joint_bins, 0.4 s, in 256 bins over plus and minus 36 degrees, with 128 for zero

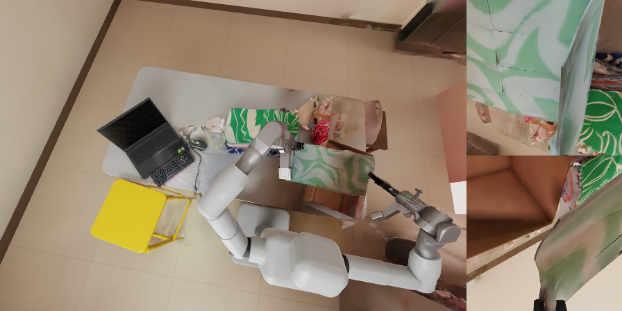R joints 147 93 -107 -113 1 -50 72, 403 -327 395, 69 33 -64, 6 86 51, 9. L joints -146 26 126 -69 -48 -55 -69, 452 48 459, 18 -49 -85, 2 87 -50, 9. Camera 149 284 1251, 27 5 -96, 16 -99 0

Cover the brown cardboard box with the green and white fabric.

129 134 130 133 129 117 132 0 128 121 125 127 132 137 137 0
